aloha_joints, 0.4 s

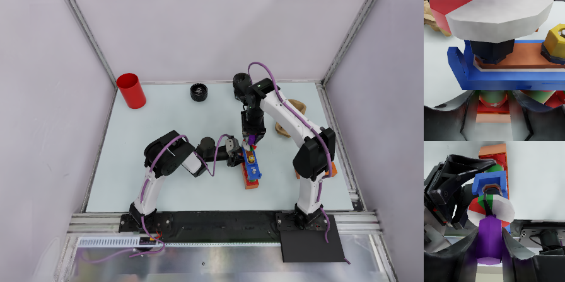R joints 32 111 110 -89 0 34, 270 -108 192, 1 1 -100, -2 -100 -1, 26. L joints -45 125 45 75 37 4, 273 -102 70, 14 -99 -6, -99 -14 -2, 36. Camera -183 30 969, 51 1 -86, 0 -100 -2
[-0.784, 2.186, 0.790, 1.305, 0.650, 0.064, 0.41, 0.561, 1.941, 1.925, -1.547, -0.004, 0.590, 0.30]

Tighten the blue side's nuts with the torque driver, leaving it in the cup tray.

[-0.785, 2.186, 0.790, 1.305, 0.650, 0.064, 0.23, 0.607, 1.967, 1.954, -1.551, 0.000, 0.025, 0.15]
